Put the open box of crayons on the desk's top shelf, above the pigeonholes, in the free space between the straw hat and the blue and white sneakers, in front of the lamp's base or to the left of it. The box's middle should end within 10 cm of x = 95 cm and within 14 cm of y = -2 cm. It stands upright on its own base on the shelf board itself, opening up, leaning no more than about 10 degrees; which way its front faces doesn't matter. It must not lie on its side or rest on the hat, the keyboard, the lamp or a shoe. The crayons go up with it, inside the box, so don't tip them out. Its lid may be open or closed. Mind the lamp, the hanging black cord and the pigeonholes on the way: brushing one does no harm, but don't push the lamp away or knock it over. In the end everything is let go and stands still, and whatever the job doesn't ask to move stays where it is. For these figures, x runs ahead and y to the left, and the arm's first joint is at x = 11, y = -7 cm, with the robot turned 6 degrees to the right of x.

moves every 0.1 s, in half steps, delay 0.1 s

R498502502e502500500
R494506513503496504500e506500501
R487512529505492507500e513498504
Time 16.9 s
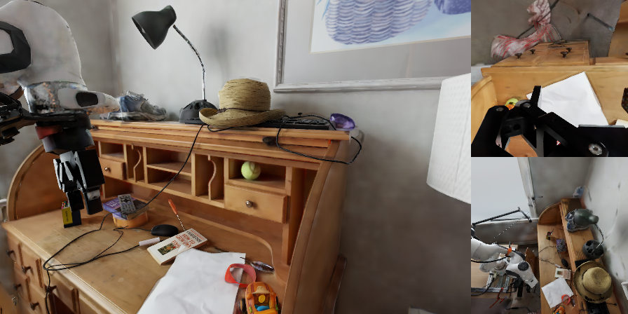C511 R436547344521597489425523562084e326442294

R478520548508484513500e521496506
R467528570512478520500e532496511
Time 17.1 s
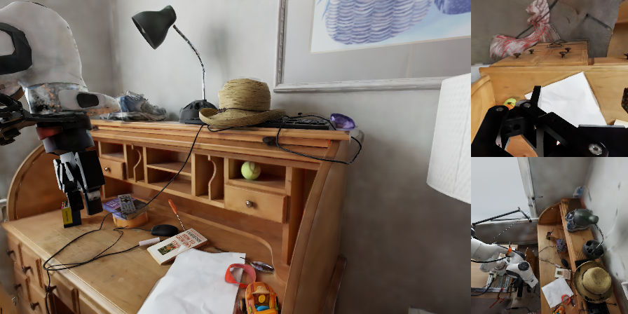C511 R435548345519598489424522561084e327442294

R460534588516472524500e541494515
R454538601519468527500e550494522
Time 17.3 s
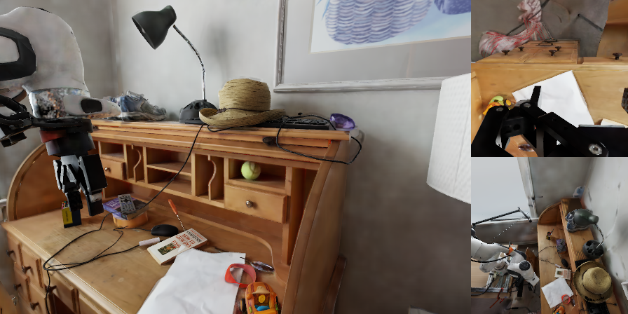C511 R432550350515599493420517557084e328442294

R450538614521464529500e558494529
R446540623523460530500e563494538
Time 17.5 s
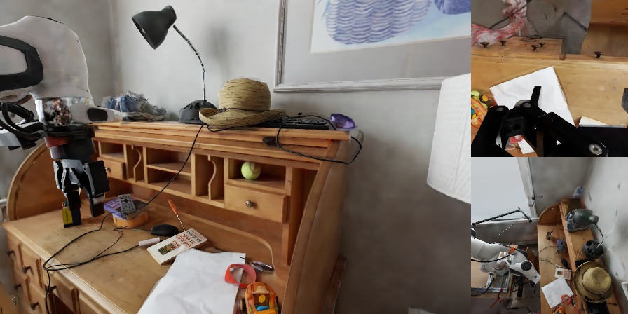C511 R427553357509600498414508551084e331441295

R439542632528458532500e565496546
R432542639530456531500e566498556
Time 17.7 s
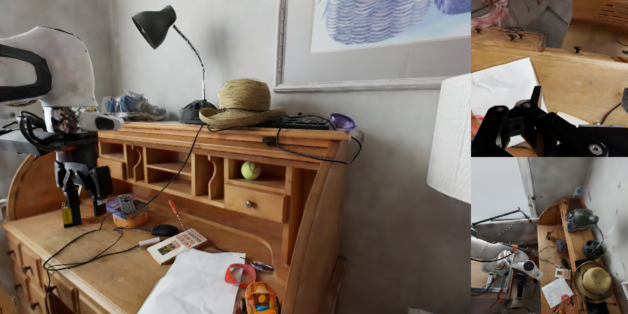C511 R423556363502600503411501545084e334441297

R427542644532454531500e566500564
R422542647533454529500e563502572
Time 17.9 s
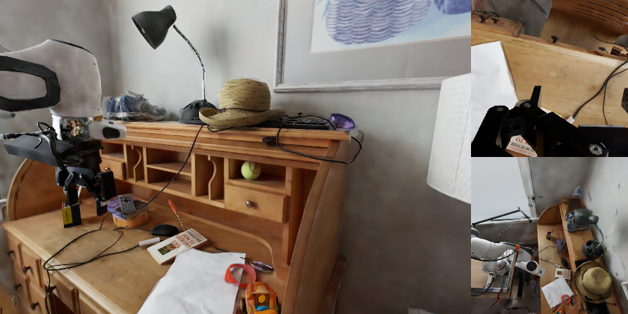C511 R415560376490599511406487532084e339441301

R416542650535454526500e558506579
R414542649536456522500e549508587
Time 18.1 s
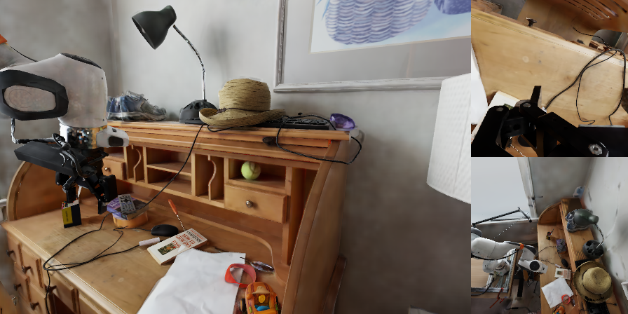C511 R409562384483597516405479522084e342441304

R411544647538456520500e542512594
R411544643539458516500e533516598
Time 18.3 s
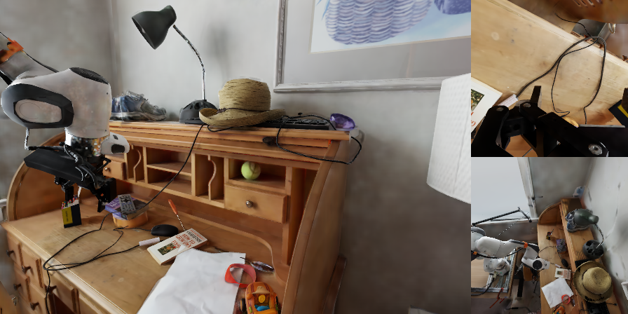C511 R399566397471593524405469506084e346441310

R412544641540462511500e525520601
R412544637540464507500e516522603
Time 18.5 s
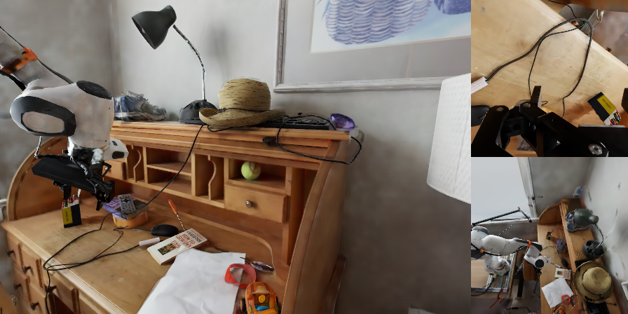C511 R391569407464588530407464493084e348442317

R411546633539466503500e505526603
R412546629538468500500e493528603
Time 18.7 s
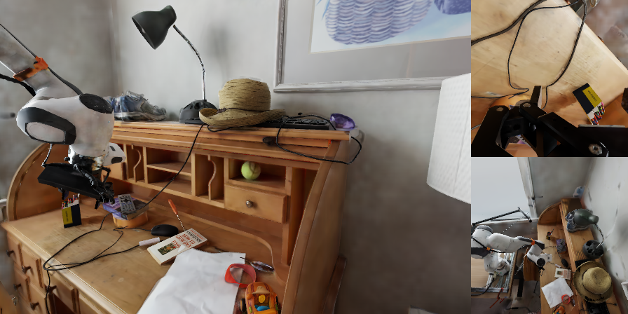C511 R385571414459585534409462483084e349443321

R417548622540472495500e481530603
R424548612539476489500e472532598
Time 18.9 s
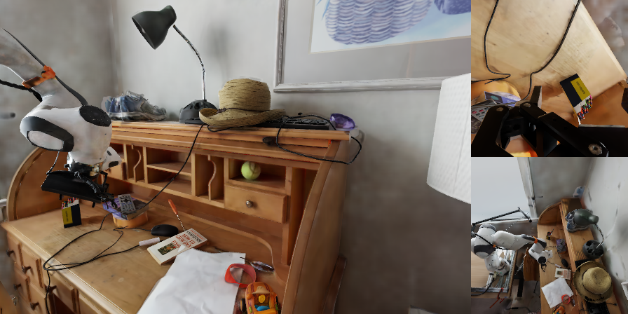C511 R374575425453579540412463470084e348445330

R432548603536478486500e465534591
R439546594536480484500e460534584
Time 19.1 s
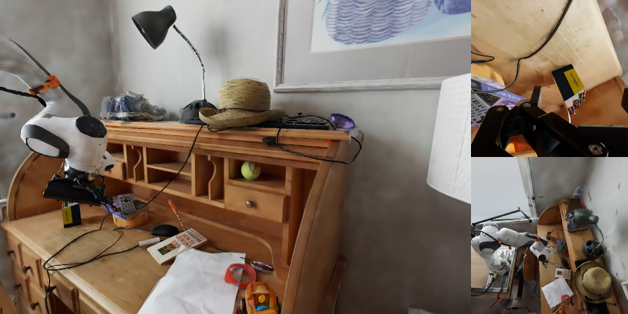C511 R366578433451575544414467461084e346447336

R444542587533482482500e454534577
R449540580531484480500e451534569
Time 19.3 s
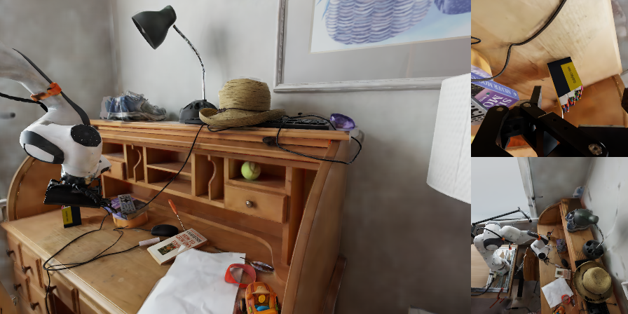C511 R360581439450572548416473454084e344449342

R454538573529486479500e450534561
R458534566527488477500e452532553
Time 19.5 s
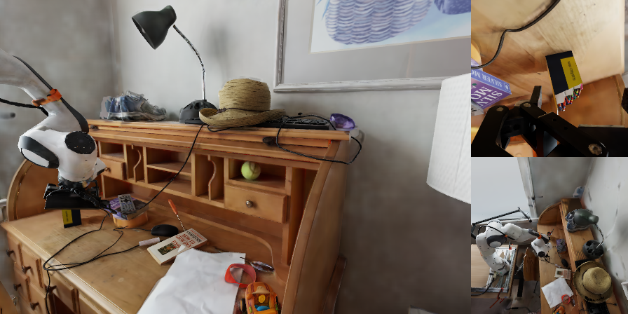C511 R356583443450570551417477450084e341451345

R465530559525488478500e453528545
R474526549521490480500e458526538
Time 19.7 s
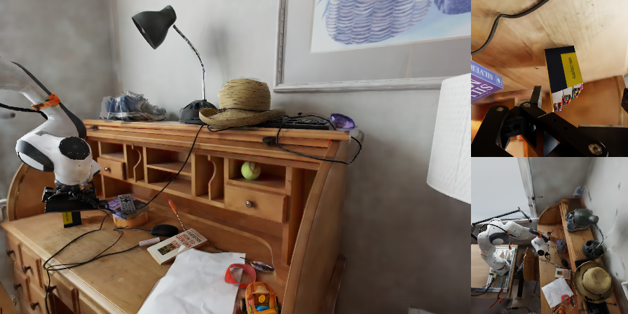C511 R350586449451568554418486444084e337453350

R483520541519494481500e463522531
R490514534515496483500e470518523
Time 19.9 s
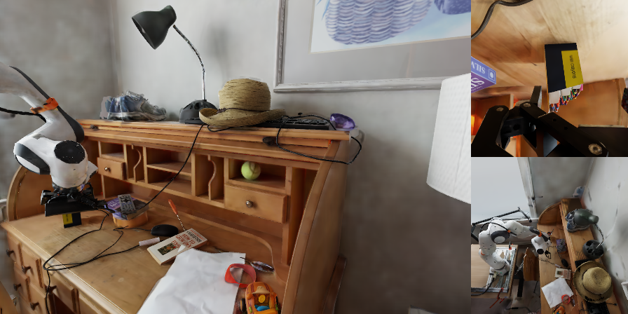C511 R348588451452568556419490442084e335455352

R498510527512498488500e478512516
R505504519507500491500e486508511
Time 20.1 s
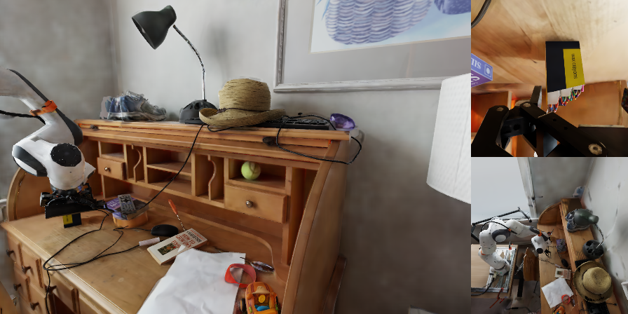C511 R345589453453567558420495440084e333456354

R511502514505500491500
R510498512505500493500
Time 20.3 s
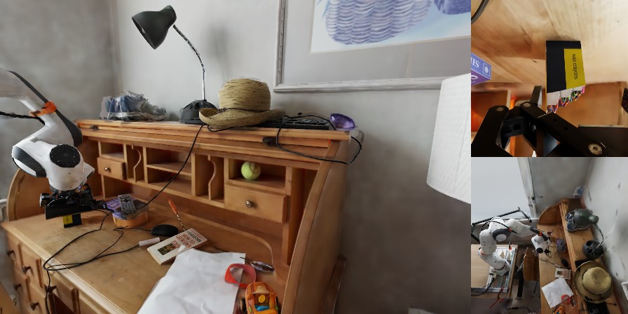C511 R345590454453567558420496440084e332457354

R510498510505500493500
R508498511503502493500
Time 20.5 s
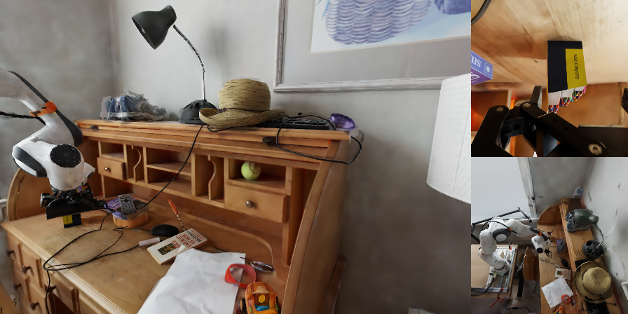C511 R345590454454567558420497440084e332457354

R506500509
R503502506
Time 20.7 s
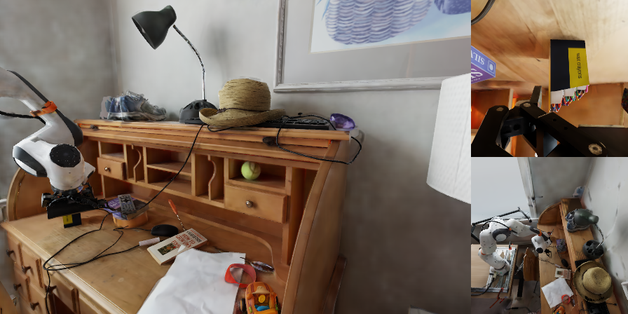C511 R346589455455567559420499440084e331457354

hold
hold
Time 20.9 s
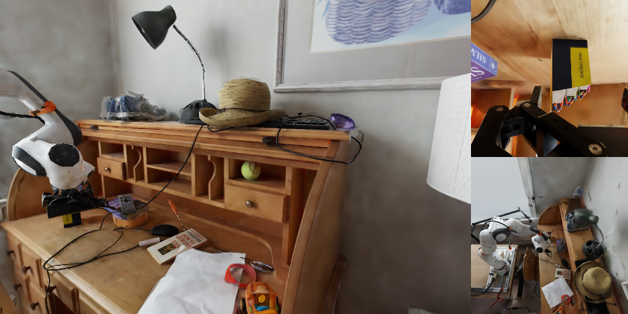C511 R346589455456567559420500440084e331457354

hold
hold
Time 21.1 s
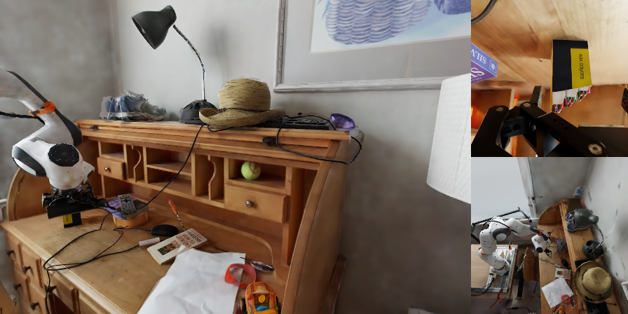C511 R346590455456567559420500440084e331457355

hold
hold
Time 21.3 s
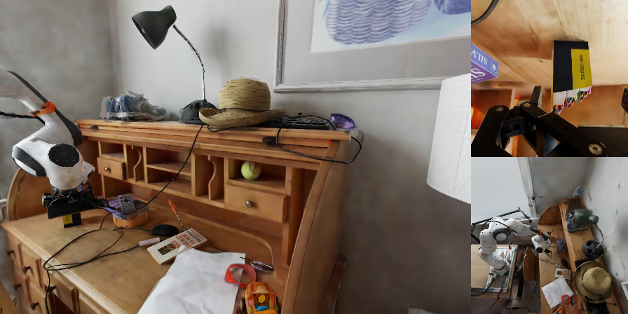C511 R346590455456567559420500440084e331457355

hold
R491506510
R485514521500502502500
R477528532
R468540540500504502500
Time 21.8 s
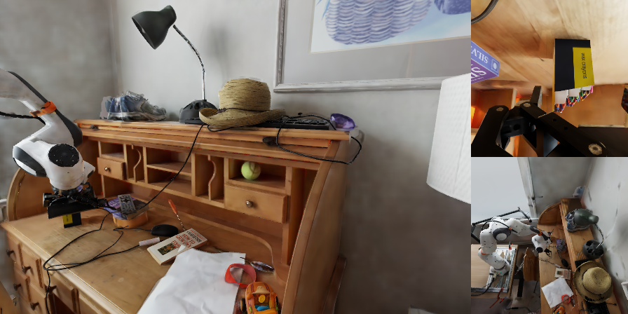C511 R346590456456567560419500441084e330457355

R465552545
R463558547
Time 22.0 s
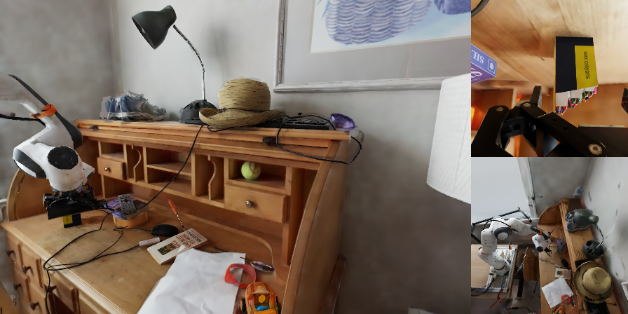C511 R344592460457566561418500442084e329460358

R465560546
R468558548
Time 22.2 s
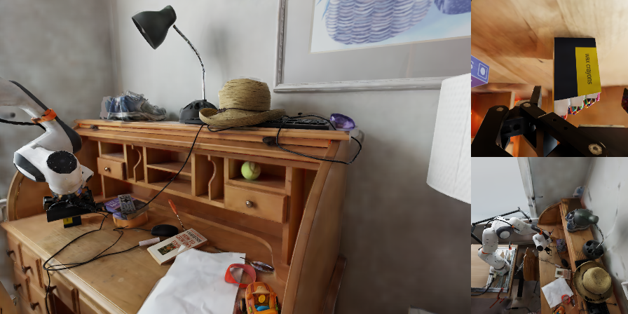C511 R341596463457566561418500443084e327463361

R471552544
R475548541
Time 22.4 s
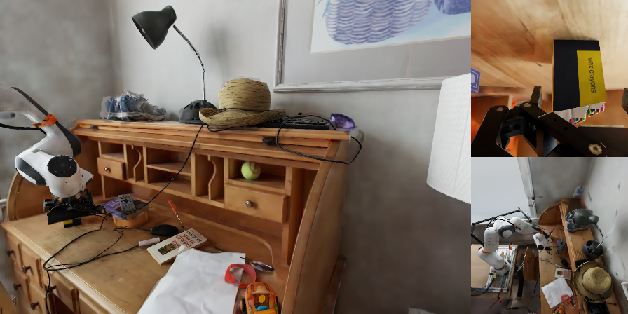C511 R338599466457566561418500442084e325466364

R479540534
R482534527
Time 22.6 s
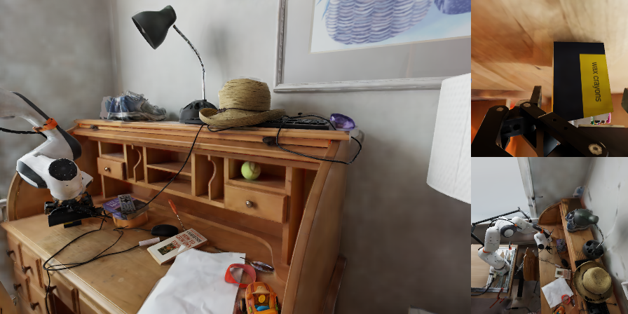C511 R337602468457566561418500442084e324469367

R489522518498500500489
R494514511498500500489
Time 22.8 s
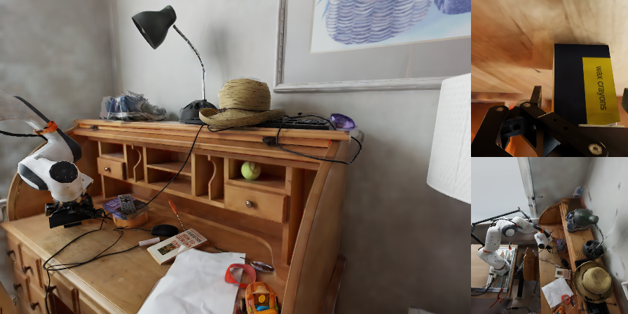C511 R336604470457566561419500442084e323471368

R497508507498502500492
R496504503
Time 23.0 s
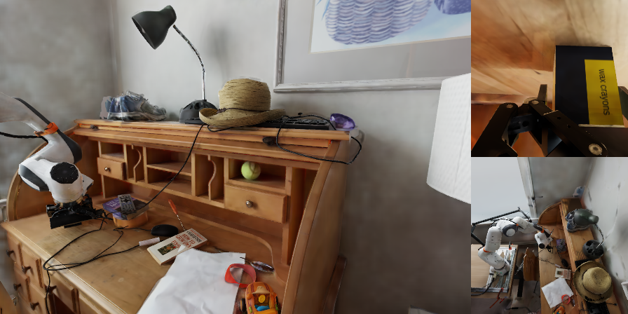C511 R335606471457567561419501442073e322473369

R496504501
R494504501
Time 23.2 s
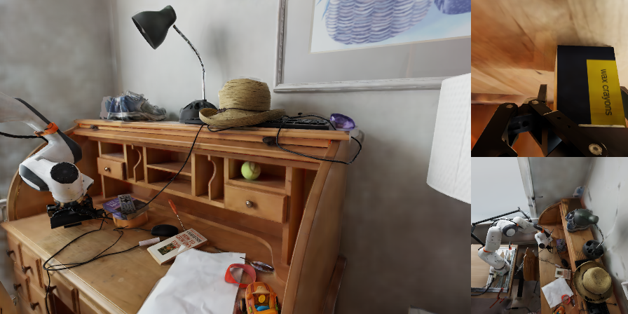C511 R335606471457567561419501442073e322473369

R496502501
hold
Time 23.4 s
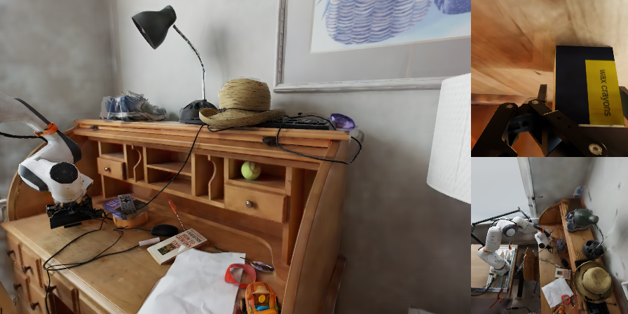C511 R335606471457567561419501442073e322473369

hold
hold
